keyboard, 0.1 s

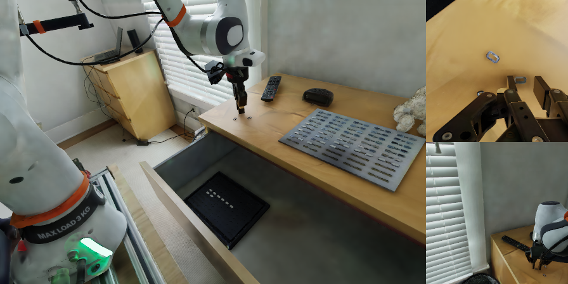R 42 387 688, 0 100 1, -13 -1 99, 27. Camera 407, -10 60 79, 99 16 0

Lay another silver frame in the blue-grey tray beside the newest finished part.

-
